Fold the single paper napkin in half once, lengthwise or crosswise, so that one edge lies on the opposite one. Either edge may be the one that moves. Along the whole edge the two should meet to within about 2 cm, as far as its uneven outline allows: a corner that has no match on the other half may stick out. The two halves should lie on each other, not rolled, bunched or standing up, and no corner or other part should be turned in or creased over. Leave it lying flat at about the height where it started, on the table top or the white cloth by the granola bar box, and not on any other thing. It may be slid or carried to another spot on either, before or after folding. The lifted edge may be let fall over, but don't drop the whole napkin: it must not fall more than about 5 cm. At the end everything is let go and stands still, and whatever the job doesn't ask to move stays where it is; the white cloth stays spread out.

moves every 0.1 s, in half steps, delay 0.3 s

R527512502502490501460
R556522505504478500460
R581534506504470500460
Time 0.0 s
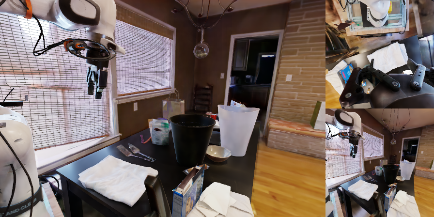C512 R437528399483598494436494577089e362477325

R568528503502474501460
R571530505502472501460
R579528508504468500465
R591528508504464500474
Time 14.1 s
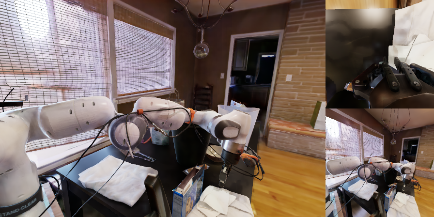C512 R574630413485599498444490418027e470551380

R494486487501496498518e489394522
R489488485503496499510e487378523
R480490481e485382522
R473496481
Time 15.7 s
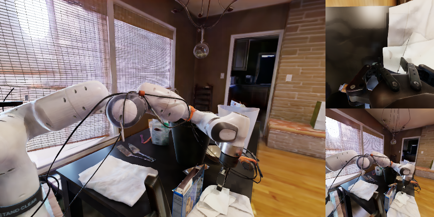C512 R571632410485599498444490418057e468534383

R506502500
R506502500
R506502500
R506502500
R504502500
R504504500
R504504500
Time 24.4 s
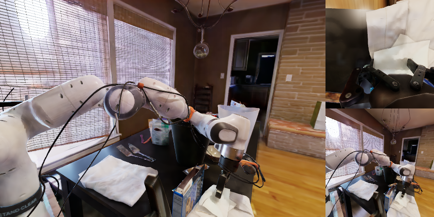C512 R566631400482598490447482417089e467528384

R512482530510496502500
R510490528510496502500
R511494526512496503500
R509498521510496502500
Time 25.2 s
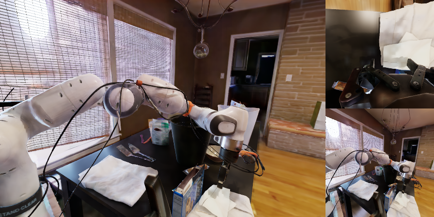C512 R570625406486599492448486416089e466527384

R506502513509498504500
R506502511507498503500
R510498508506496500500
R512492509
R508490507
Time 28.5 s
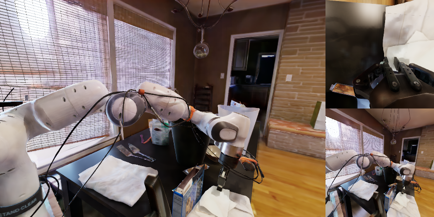C512 R569631407483598495450487414022e468534383

R503494499
R503488497
R505490498
R508494497
R507498498
R507504498
R506506500
R506506500
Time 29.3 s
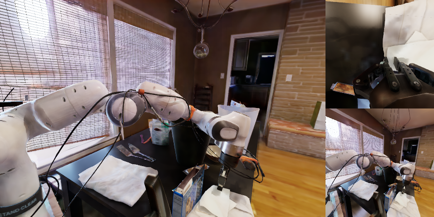C512 R569630407483598495450487415022e468534383

R504502500
R504502500
R504500500
R504500500
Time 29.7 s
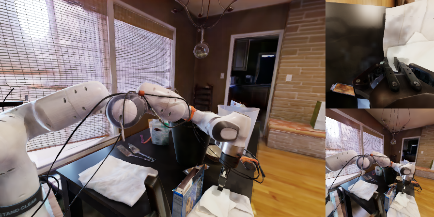C512 R570631407483598495450487414022e469535383

R504500500
hold
hold
hold
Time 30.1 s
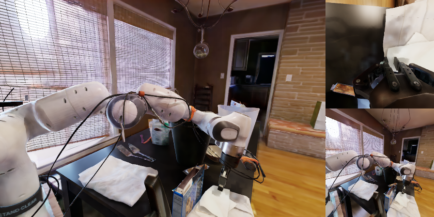C512 R570631407483598495450487414022e469535383

hold
hold
hold
hold
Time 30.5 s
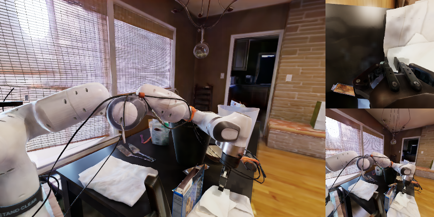C512 R570631407483598495450487414022e469536382

R498500499500500500478
R498500499500500500478
R498500499500500500480
R499500497500500500490
R499500497498500499491
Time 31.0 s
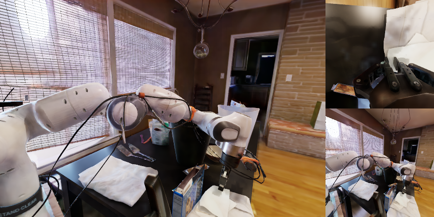C512 R570631407483598496450487414011e469536382

R499500497498500499491
R499500497498500499491
hold
hold
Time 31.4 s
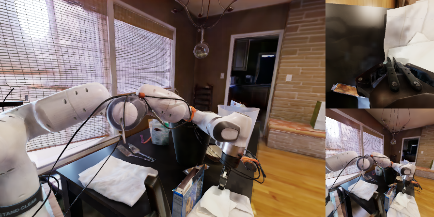C512 R570631407483598495450487414009e469536382

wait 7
R499496502
hold
hold
R498472499505504498491
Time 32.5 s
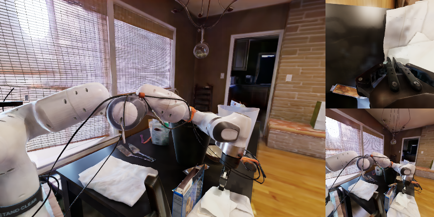C512 R570631407483598495450487414009e469536382

R497446497511504494491
R492426493516506493492
R481412493522506494492
R468414489521504495492
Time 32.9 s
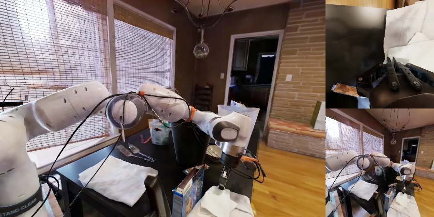C512 R571629407485599496449489415009e468532382

R459420484518502498492
R448430473514500501492
R445436465512500503492
R445452461519500497492
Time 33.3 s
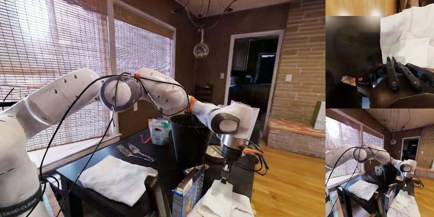C512 R571617404490599502445496417009e464518381

R449464460523502492492
R451476455532504485491
R453482451538506481491
R455486450544506476491
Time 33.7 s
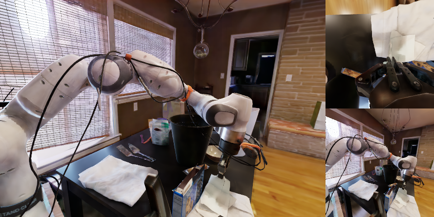C512 R564609399491599507444501417009e458504378

R457486451545506475492e449420413
R461488452542506476492e454434409
R466486454537506476492
R476486463527504481492
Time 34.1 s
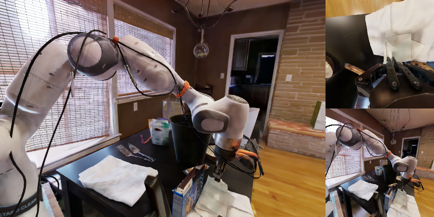C512 R559609392502597524441521422009e452492370

R485488466519502486492
R493492474512500492492e489488440
R501494477507500492492
R506498474504500495492
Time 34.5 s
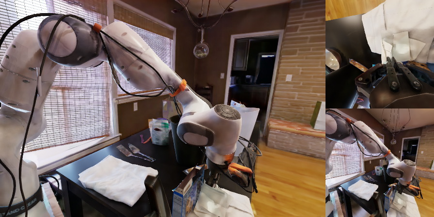C512 R553610387510592537441536428009e447486359

R508498473
R511498472e501504460
R512498470e501506453
R514496471
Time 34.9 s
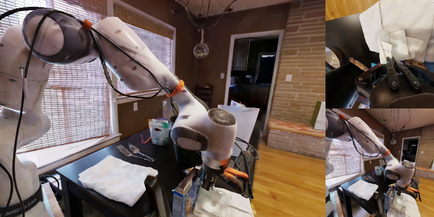C512 R550610385512591539440538429009e446484354

R517496472
R521496480
R523494485
R525494486
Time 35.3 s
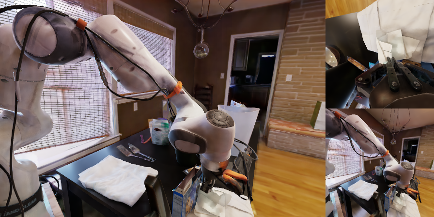C512 R548611383511591539442538428009e445484350

R522494487
R522496489
R519498497
R513502501
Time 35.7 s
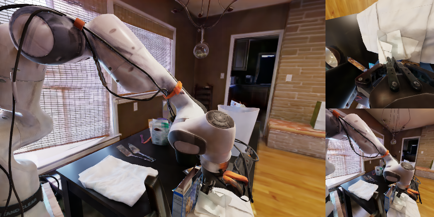C512 R549611382513591540442539429009e445484349

R507504505
R502506505
R499504504
hold
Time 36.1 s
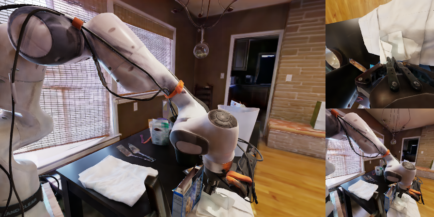C512 R551610381514591540442540429009e445484348

hold
R498496499
hold
hold
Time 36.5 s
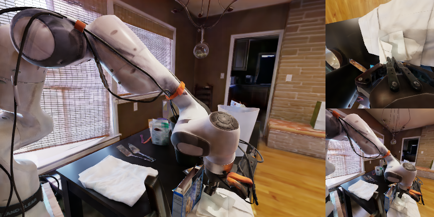C512 R552611381513591540442540429009e446485348

hold
hold
hold
hold
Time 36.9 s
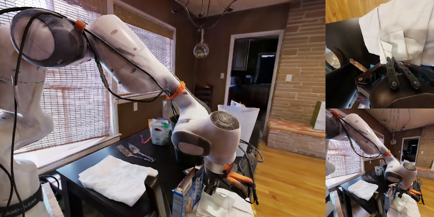C512 R552610381513591540441540429009e446485348

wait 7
R487506484494498504492
R475514466486498509492
R469522453482498512492
R465526452480498513492e498500493
R466530456477498515492e503504493
R467536459476496516492
R470542467479498515492
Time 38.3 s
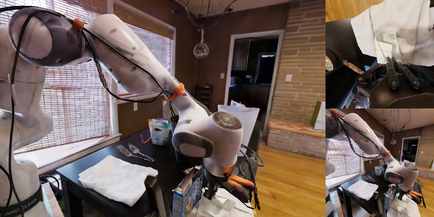C512 R548613374507594533441531426009e446485348

R478546474484498513492
R488546482487498512492
R496536494491498507492
R504532501494498504492
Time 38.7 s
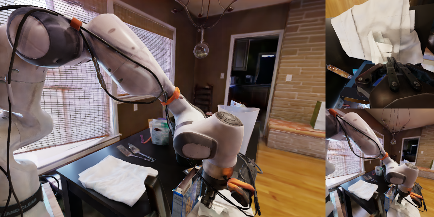C512 R543617367499598522440516422009e447486348

R509530506495498502492e521522495
R510530506e522524494
R510532508497498503492
R511532511
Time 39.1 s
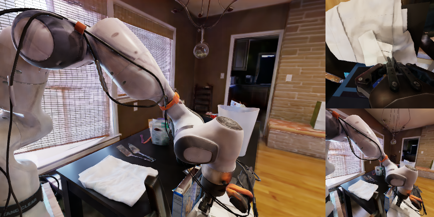C512 R541621364495598517440510421009e448487348

R511532511499500504492
R513526511
R513520511
R514516514
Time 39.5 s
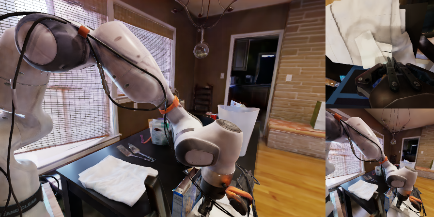C512 R540624363493599514440507420009e449488348

R514514514
R512512513
R511512515
R510512513
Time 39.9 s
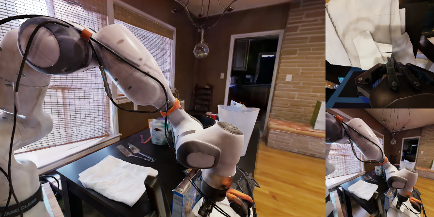C512 R540625363492599513439506421009e450489348

R507508509
R506506507
R504502501
hold
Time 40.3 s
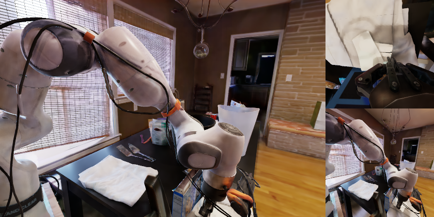C512 R541626365492599514440506420009e451490348

hold
hold
hold
hold
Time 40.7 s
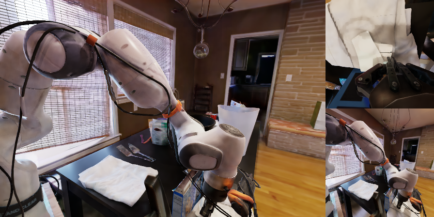C512 R542627365492599514440506420009e452491348

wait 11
R498498499500500500527
R498498499500500500527
R498496499500500500526
R498496499500500500517
R499454497500500500508
R502412494
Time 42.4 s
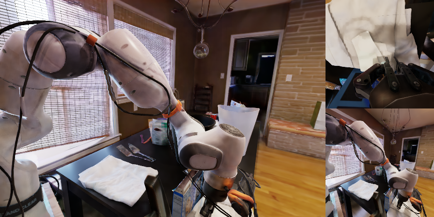C512 R542627365492599514440506420027e452491348

R500374494
R500350496
R501344498
R502346501
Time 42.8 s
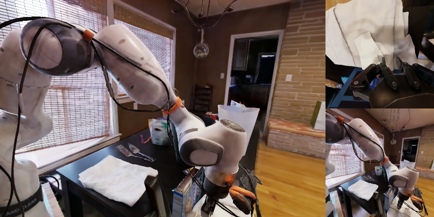C512 R543619364493599513440506420035e448488348

R500396504
R499444508506500502500
R498484510505500504500
R497506512507500505500
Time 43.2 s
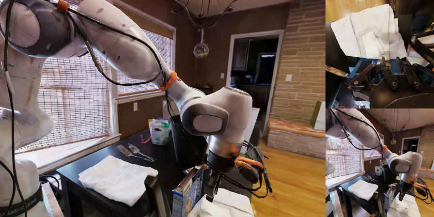C512 R544596362494599511440506420035e440480349

R497510512507500505500
R500508511507500505500
R503508510506500502500
R506504507
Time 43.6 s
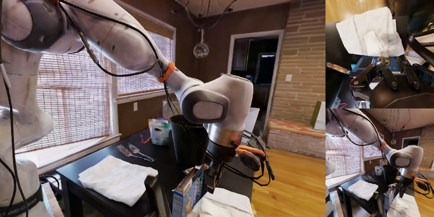C512 R543593362494599512440506420035e438479350

R507500503
R508498501
R506496500
R504498500
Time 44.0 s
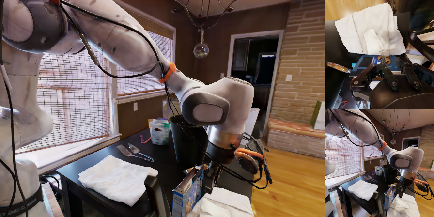C512 R543594363493599514439506421035e439479350

hold
hold
hold
hold
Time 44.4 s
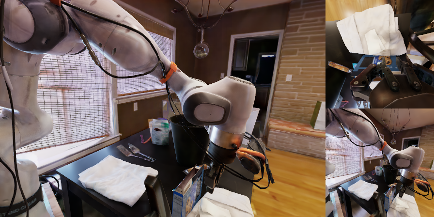C512 R544594363493599514440507421035e439479350

hold
hold
hold
hold
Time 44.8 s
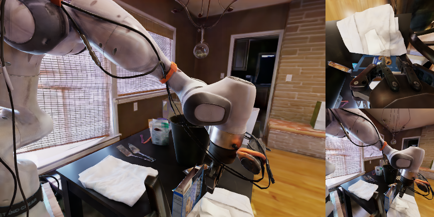C512 R544594363493599514440507420035e439479349

hold
hold
hold
hold
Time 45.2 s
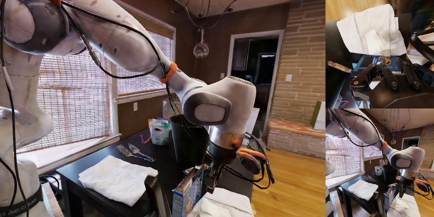C512 R544594363493599514440507420035e439479349

hold
hold
hold
hold
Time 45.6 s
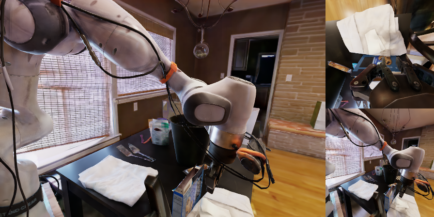C512 R544594363493599514440507420035e439479349

done
